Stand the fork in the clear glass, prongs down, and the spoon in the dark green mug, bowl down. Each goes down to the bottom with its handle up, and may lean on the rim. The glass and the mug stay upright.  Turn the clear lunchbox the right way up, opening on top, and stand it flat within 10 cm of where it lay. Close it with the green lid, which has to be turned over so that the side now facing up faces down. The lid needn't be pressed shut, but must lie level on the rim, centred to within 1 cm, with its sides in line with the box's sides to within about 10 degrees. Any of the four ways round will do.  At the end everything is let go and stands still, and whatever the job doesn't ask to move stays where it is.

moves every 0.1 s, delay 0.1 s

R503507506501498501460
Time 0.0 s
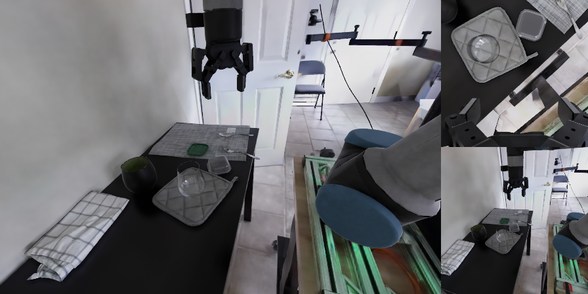C533 R498537362498600502586501551085

R505514512502497502460
R511530524503493503460
R515540532504491504468
R519551540505488505483
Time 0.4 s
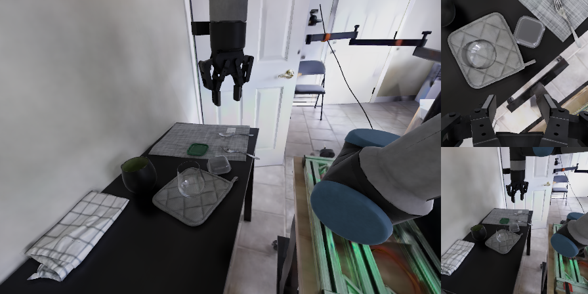C533 R500543368495600505583502556046

R520554542505488505493
R521556544505487505500
R521556544506487505500
R521556543506487506500
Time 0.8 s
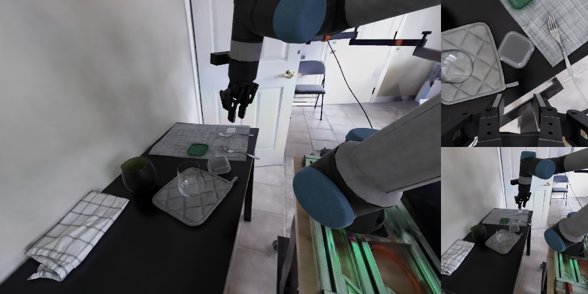C533 R507562384487599510573503569033

R521557543505487505500
R521557543505487505500
R520557543505487505500
R518557536505488505500
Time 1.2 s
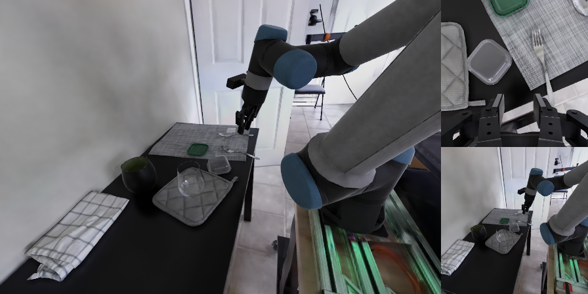C533 R514582401478596516560501580033

R516557531503490505500
R511552519502493503500
R507546511501496502500
R502533501
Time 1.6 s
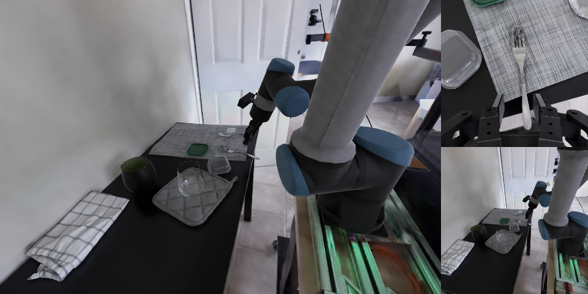C533 R519601412471594518550500586033

R501524498
R500511496
R501506496
R501502496
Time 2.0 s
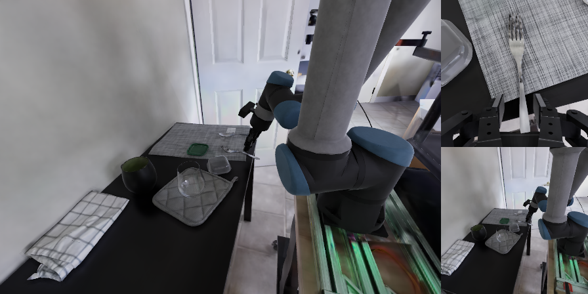C533 R520608413470594518550499587033

R500503497
R500502496
R500502497
R500501498
hold
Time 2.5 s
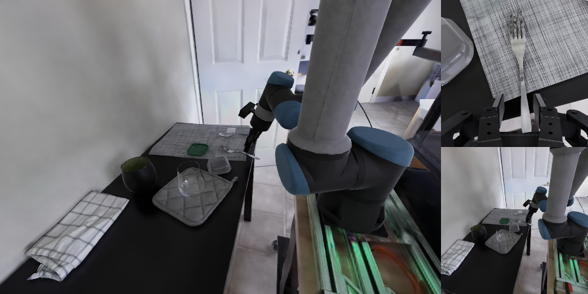C533 R520608412470594517550500587033

hold
hold
R500503503499497500500
R499505506499495500500
R499512508500493500500
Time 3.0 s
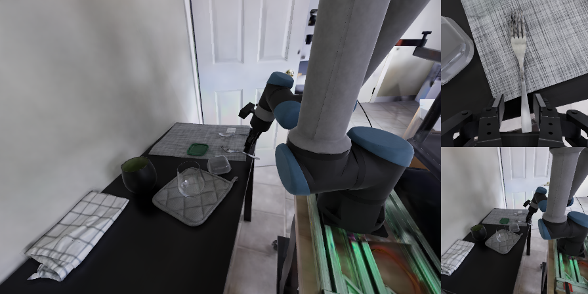C533 R520609413470594516548500588033

R499516507501494500500
R500515505500496500500
R500511503
R500505502
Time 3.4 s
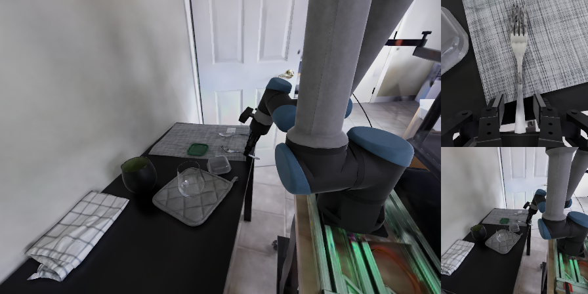C533 R519614414469594514542500591033

R500502502
hold
hold
hold
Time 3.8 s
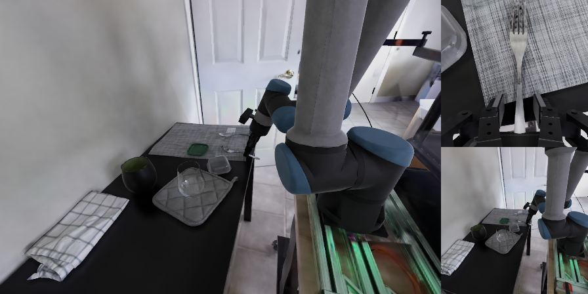C533 R519615415469594514542501591033

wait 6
R500501500501500500483
R501502500501500500483
R501502499500500500469
R501502499499500500483
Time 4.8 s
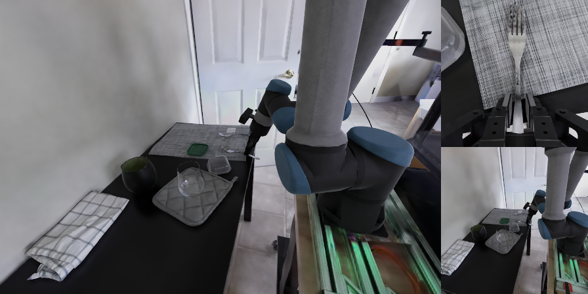C533 R519615415469594515542500591015

R500501498499500500486
R501500499500500500491
R500492499500500500491
R499482499500500500491
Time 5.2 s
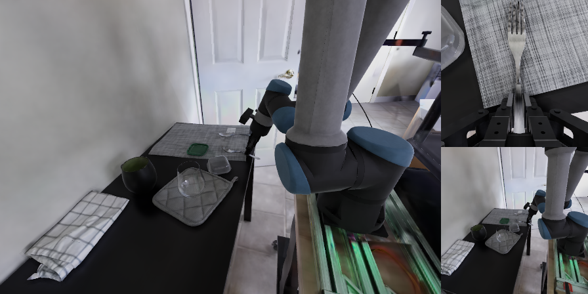C533 R520615415469594514542500591009

R497463497499500498491
R495450494498500497491
R488440485496500490491
R481441475494500485491
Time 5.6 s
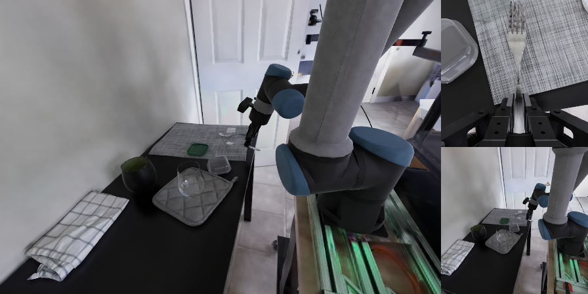C533 R519601413472595512542501591009

R472445465491500477491
R469450461489500475491
R466456457488500473491
R465458456487500472491
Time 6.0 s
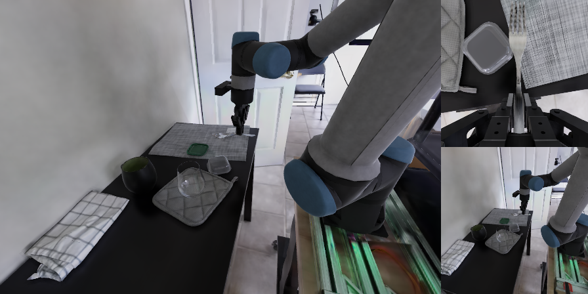C533 R509582401499600500542500591009

R464461454487500471491
R463462453486500470491
R462467452486500469491
R460469451486500468491
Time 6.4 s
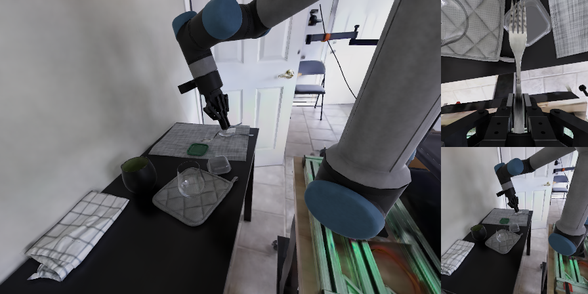C533 R496567384535592483543500590009

R461475452486499469491
R463478454487499471491
R469485462489500476491
R474488468491500480491
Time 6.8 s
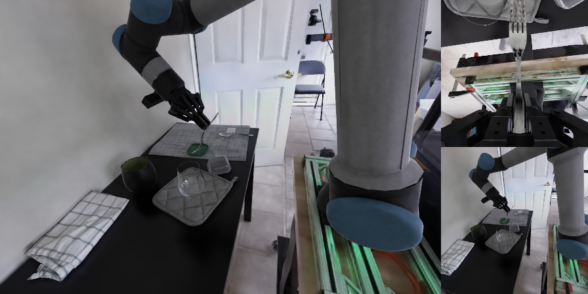C533 R482557367567568469542500591009

R482493477493500486491
R487495483495500489491
R494499491498500495491
R497500496
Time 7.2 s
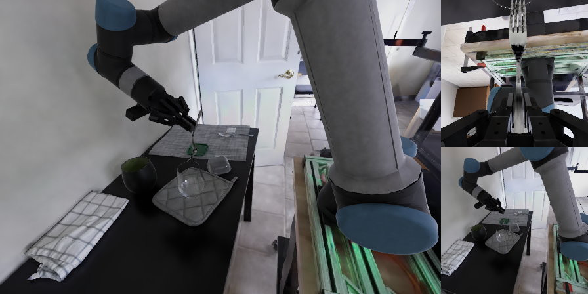C533 R476554359577552464543500590009

hold
hold
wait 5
R499508499
R498516499
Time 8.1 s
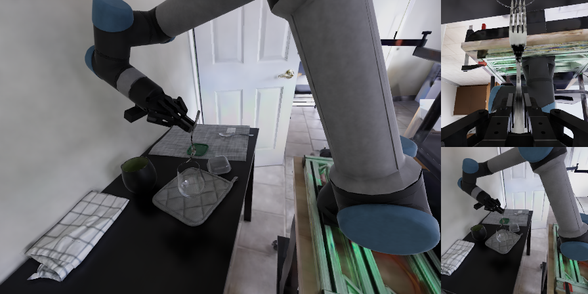C533 R475554359577552464542500591009

R498533499
R499543499
R500548499
R500545499
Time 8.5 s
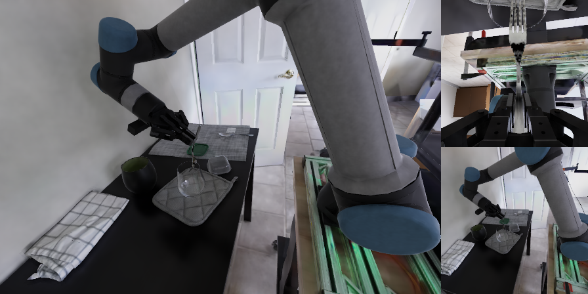C533 R474566359577552464542500591009

R500537500
R501531500
R501522500
R501518499
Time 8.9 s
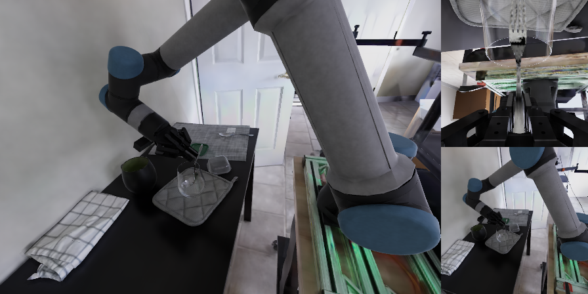C533 R474579359577552464542500591009

R501509500
R501504500
hold
hold
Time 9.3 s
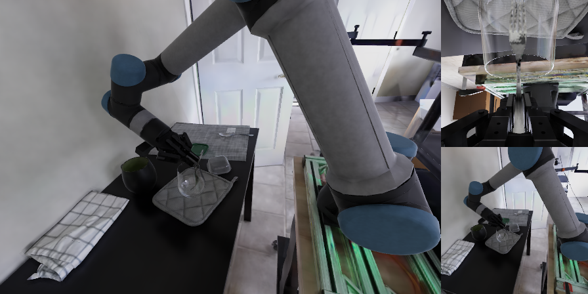C533 R474582359577552464542500591009

R501501500500500499514
R500501500500500499508
R500501500500500500525
R499500501500500500514
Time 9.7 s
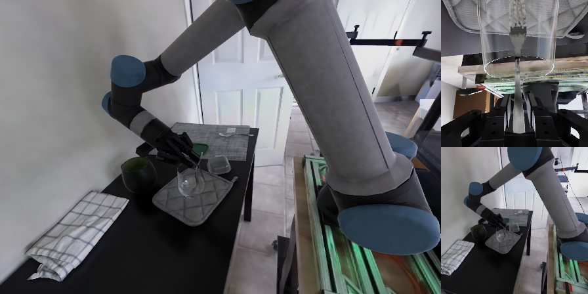C533 R474582358578551464542500591019

R497494501500500500515
R495487502500500500506
R490477505
R486470507
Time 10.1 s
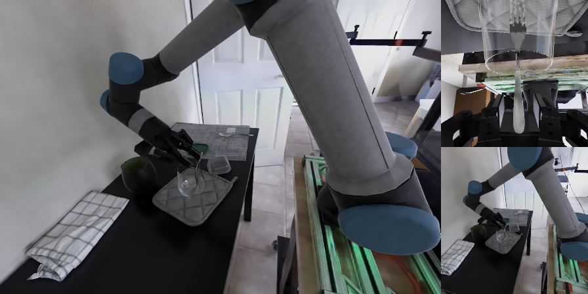C533 R473580359578551464542500591034

R485469507
R487473506
R491481504
R493486503
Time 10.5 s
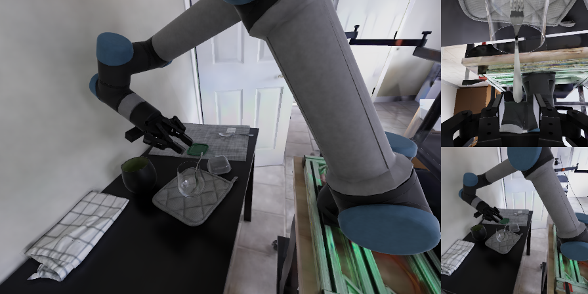C533 R469570361578551464542500591034

R496494501
R498498500
hold
hold
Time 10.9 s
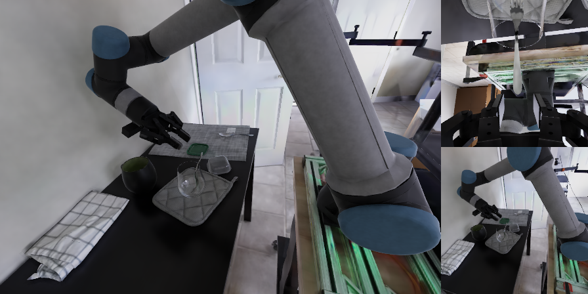C533 R468567362578551464542500591034

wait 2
R504503508501499504500
R508505517502499507500
R519511535503497515500
R526515547505496520500
R534518559506494525500
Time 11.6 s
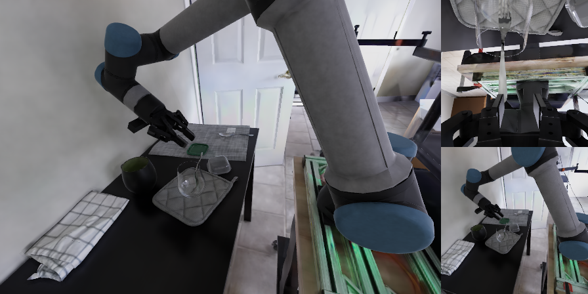C533 R472570370572561467540502592034

R535518562507494526500
R536519565507494527500
R536520565507494527500
R536519565507494526500
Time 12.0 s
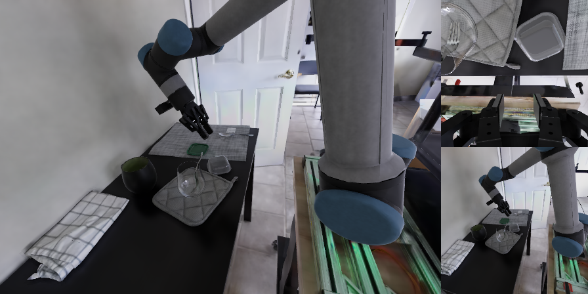C533 R484578392549584478531506595034

R536519564506494526500
R536519563506494526500
R535519563506494527500
R536519563507494527500
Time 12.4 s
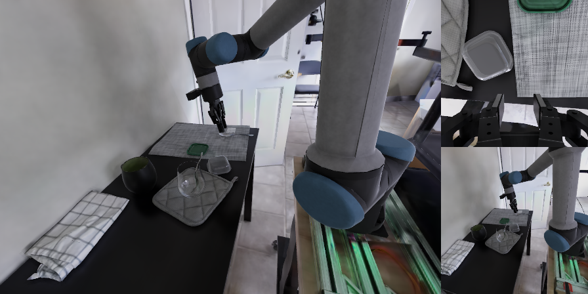C533 R496585416519597488522508597034

R535519563507494527500
R536519563507494527500
R535518563507494527500
R534522559506495525500
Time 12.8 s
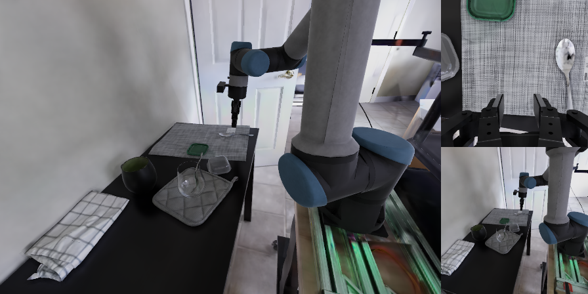C533 R509592440485599497512505599034

R531526554505495523500
R522533537503497516500
R515536523502498510500
R506530509501499504500
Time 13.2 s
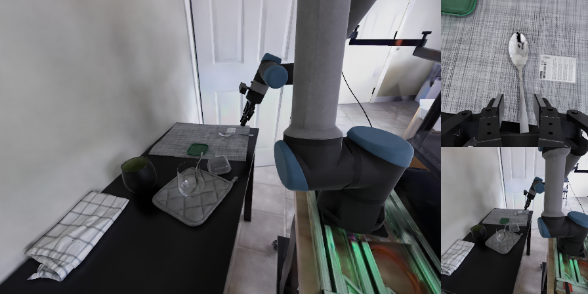C533 R519602457460592501506501600034

R504523504
R501511500
R501506499
hold
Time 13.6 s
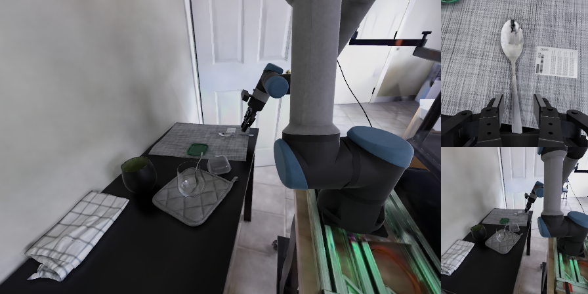C533 R520609459458591502505500600034

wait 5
R498505499500498500500
R495510497500495500500
R495513497500495500500
R497512499500497500500
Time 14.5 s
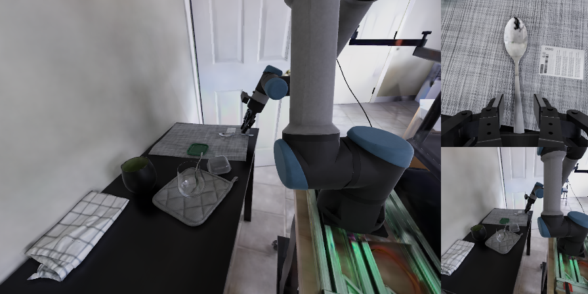C533 R519611458458591500501501600034

R499506501
R499503501
hold
hold
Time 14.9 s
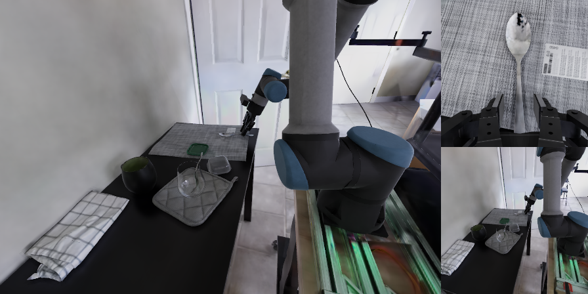C533 R519614458458591499500501600034

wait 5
R500500500501500500483
R500502500501500500483
R500502500500500500469
R501501500500500500483
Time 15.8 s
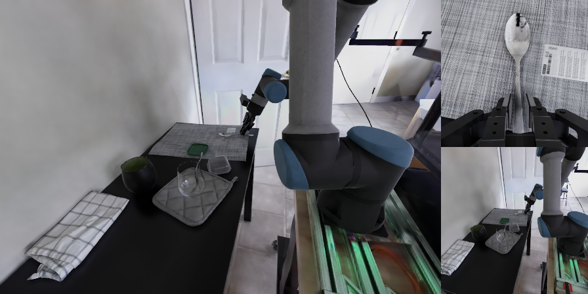C533 R519614458458591500500500600016

R501500499500500500486
R501501499500500500491
R500491499499500500491
R499482499499500500491
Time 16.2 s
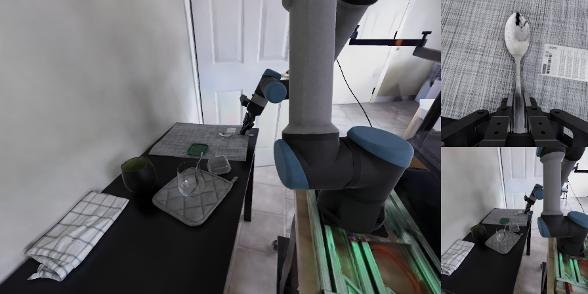C533 R519614458458591500500500600009

R495462496499501499491
R492449492
R478446479497505496491
R467454468495507495491
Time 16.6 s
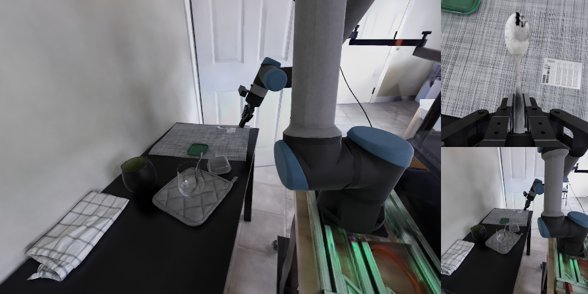C533 R516601456459591499501502600009

R455465458493510492491
R453469455492510492491
R451473453491512490491
R452474453490513490491
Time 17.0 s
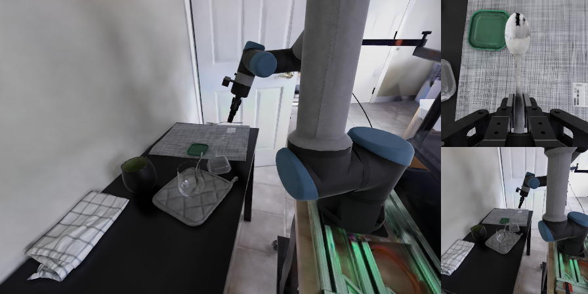C533 R501588441467594494513510599009

R452475454490515488491
R452475453489515488491
R451476453488517487491
R451477452487517487491
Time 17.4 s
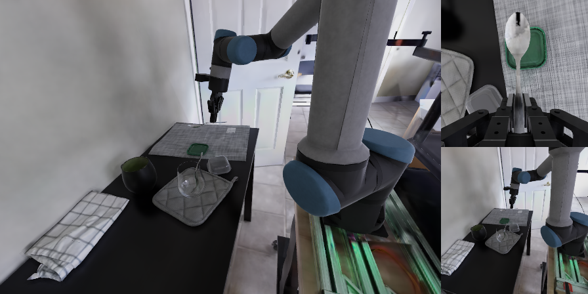C533 R483579423480597486533520592009

R451478452485519485491
R451479452484520484491
R451480452483522483491
R450481451483522482491
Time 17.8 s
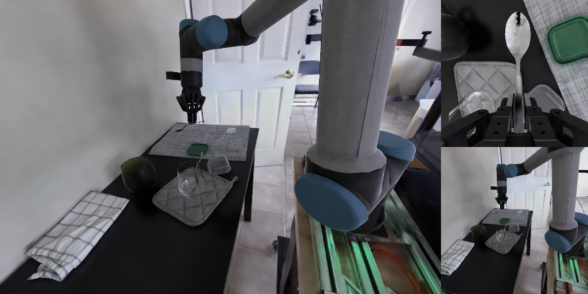C533 R465571405493595470558528576009

R450481451482523481491
R449482451481524480491
R451484452480526480491
R452485453480526480491
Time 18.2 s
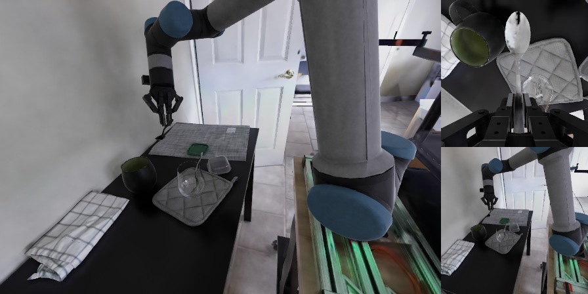C533 R447564387503586449584525548009

R456486457481525480491
R458487460482523481491
R466490467485519484491
R472492473487516487491
